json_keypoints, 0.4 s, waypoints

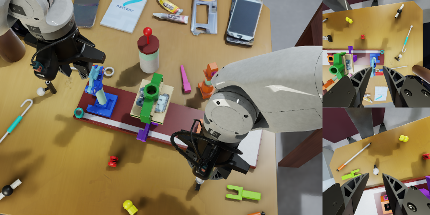R 281 -32 100, -25 10 -96, 40 92 -1, 34. L 418 252 225, -1 0 -100, 17 99 -1, 37. Camera 92 42 834, 40 4 -91, 11 -99 0
{"right": {"points": [311.3, -44.0, 215.2, 270.5, -56.6, 99.9, 291.8, -7.2, 99.5]}, "left": {"points": [418.9, 252.4, 344.6, 423.0, 279.9, 224.4, 413.2, 223.9, 224.7]}}

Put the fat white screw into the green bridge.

{"right": {"points": [301.5, -41.4, 177.0, 261.0, -54.3, 61.6, 283.4, -5.5, 60.8]}, "left": {"points": [419.0, 252.2, 344.7, 423.1, 279.5, 224.5, 413.4, 223.8, 224.9]}}
